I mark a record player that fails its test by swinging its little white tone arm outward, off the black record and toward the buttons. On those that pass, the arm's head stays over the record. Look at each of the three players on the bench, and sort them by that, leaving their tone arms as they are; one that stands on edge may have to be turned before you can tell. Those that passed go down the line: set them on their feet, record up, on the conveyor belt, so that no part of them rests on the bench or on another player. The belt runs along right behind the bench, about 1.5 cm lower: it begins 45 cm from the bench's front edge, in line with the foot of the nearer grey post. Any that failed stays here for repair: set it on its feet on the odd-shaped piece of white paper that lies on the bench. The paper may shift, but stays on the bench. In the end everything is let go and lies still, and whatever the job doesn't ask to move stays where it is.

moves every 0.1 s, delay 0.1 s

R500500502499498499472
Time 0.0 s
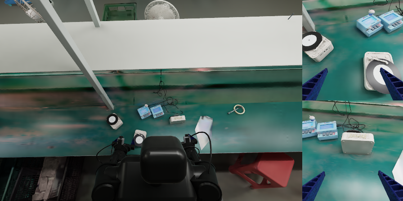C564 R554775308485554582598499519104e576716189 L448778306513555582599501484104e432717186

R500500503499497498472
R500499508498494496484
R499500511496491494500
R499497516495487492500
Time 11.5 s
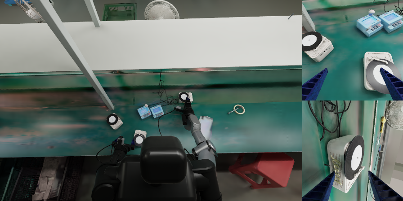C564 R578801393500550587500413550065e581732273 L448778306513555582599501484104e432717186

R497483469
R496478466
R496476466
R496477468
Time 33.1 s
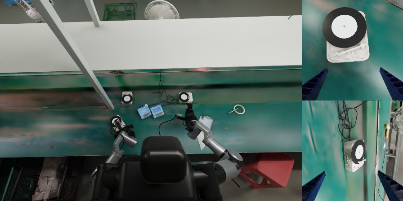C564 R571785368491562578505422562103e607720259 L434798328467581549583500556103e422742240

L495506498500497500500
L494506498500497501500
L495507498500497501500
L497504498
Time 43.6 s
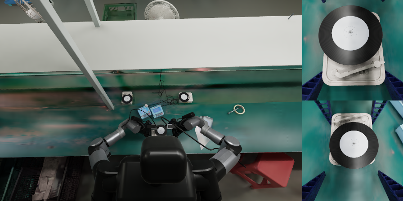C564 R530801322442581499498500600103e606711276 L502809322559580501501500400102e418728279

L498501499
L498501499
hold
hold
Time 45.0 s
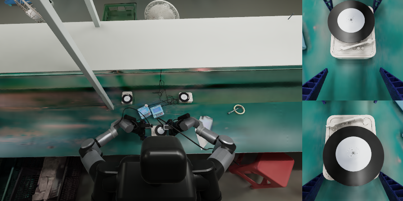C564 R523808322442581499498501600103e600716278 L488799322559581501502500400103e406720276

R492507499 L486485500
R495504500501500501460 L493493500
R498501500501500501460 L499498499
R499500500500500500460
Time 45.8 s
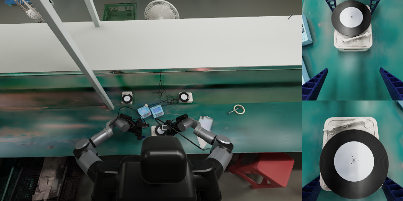C564 R521809322442581499499500600097e598718279 L484795322559581501502500400103e402717276

R499487500
R498486501
R497487501
R497490501e504491505
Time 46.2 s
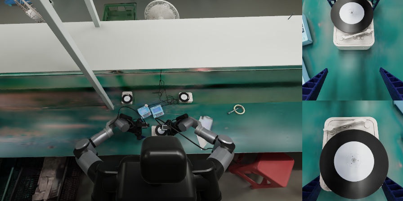C564 R521805322442581499499501600097e600716279 L484795322559581501502500400103e402717276

R498491502e504491505
R498492501 Le499495504
R497492499 Le499494505
R498492499
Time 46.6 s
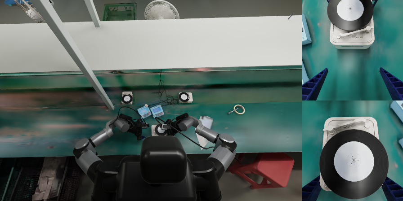C564 R521802322442581499499500600097e601713280 L484795322559581501502500400103e401716276

R499494500
R498496501
R497497501
R498497501
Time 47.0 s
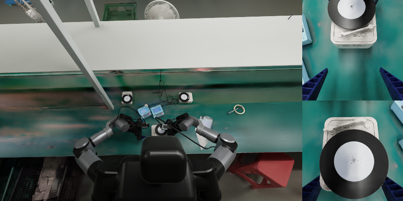C564 R521801322442581499499501600097e602713280 L484795322559581501502500400103e401716276

R498497501
R498498501
hold
hold
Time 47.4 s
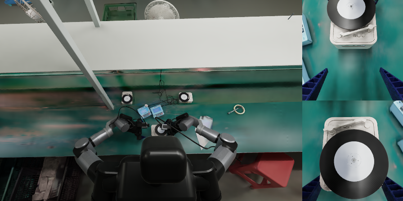C564 R521801322442581499499500600097e602712280 L484795322559581501502500400103e401715277

hold
R503500501500502500490
R507500501500504500490
R515501500500509500490
R520501499500513500490
R526501498500517500490
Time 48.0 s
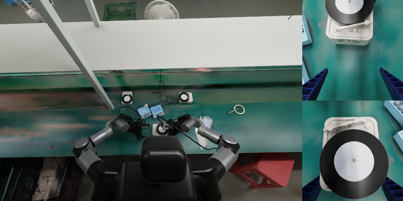C564 R526801323442581506511500599097e606711276 L484795322559581501502500400103e401715277

R529500498500519501490
R531500497500519501490
R530500497500519500490
R529500497500519500490
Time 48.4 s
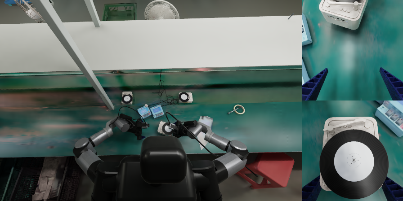C564 R539801323446581523539500592097e613707266 L484795322559581501502500400103e401715277

R529500497500519500490
R531501497500520500490
R530500497500520501490
R530500497500519501490
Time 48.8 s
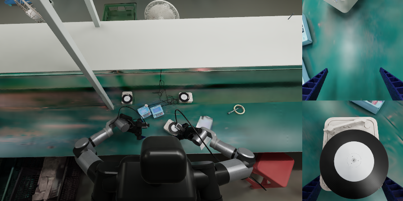C564 R550801323454581536561500579097e617706257 L484795322559581501502500400103e401715277

R531500498500519500490
R531500498500520500490
R531500498500520500490
R530501497500520500490
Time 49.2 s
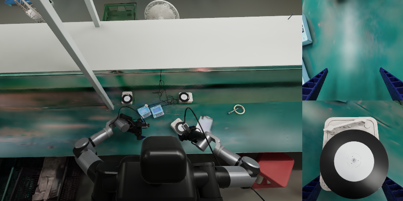C564 R564801322467581549583500556097e619706245 L484795322559581501502500400103e401715277

R531501498500520500490
R531500498500519501490
R531500498500519500490
R532500498500520500490e489512475
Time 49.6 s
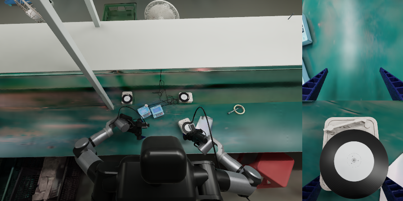C564 R575801322480581555594500533097e617709236 L484795322559581501502500400103e401715277

R531500498500520500490
R532500499501520500490
R531500498501520500490
R532501497500520500490
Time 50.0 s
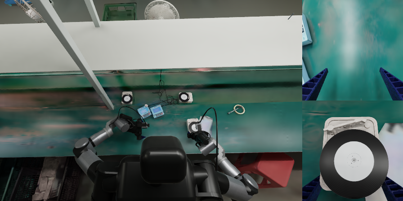C564 R590801322499581559600500501097e612714227 L484795322559581501502500400103e401715277

R530500498500519500490
R520500499500512500490
R516501499499509500490
R517501498499510500490
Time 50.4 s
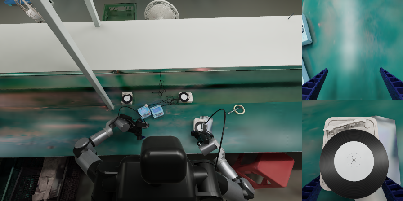C564 R598800321510581558598501482097e609718224 L484795322559581501502500400103e401715277

R517501499500510499490
R514501499500508499490
R507501499500504500490
R506500500500503500490
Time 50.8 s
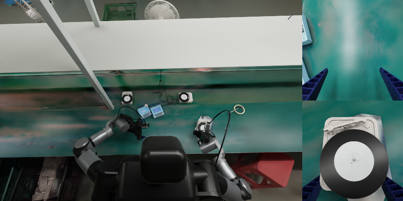C564 R603801321517581556596500471097e607720224 L484795322559581501502500400103e401715277

R507500500500504500490
R509501500500505500490
R508500500500505499490
R508500499500504499490
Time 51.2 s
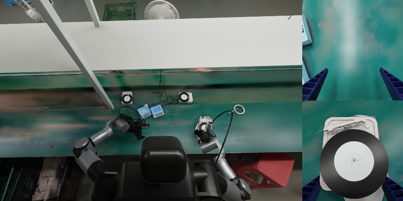C564 R606801321520581555594501465097e607720224 L484795322559581501502500400103e401715277

R507500500500504500490
R505501500
R502501499
hold
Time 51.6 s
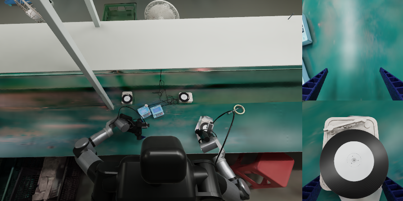C564 R608801321523581554592500461097e606721224 L484795322559581501502500400103e401715277

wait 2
R501504499
R501507499
R501511499
R499512500
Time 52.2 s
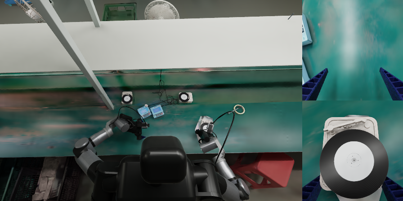C564 R609803321523581554592500460097e605722224 L484795322559581501502500400103e401715277

R499511500
R499509499
R500505499
R500505500
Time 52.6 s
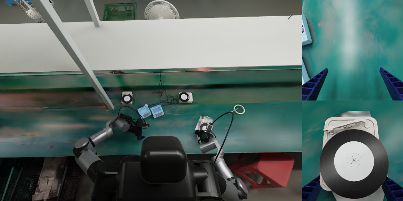C564 R609806320523581554592500460097e604723225 L484795322559581501502500400103e401715277

R499507500
R499508499
R499507499
R499504500500500500514
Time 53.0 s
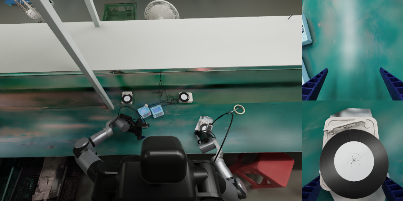C564 R609808320523581554592500460097e603724225 L484795322559581501502500400103e401715277

R499502500500500500507
R499501500500499500506
R499502499
R499502499
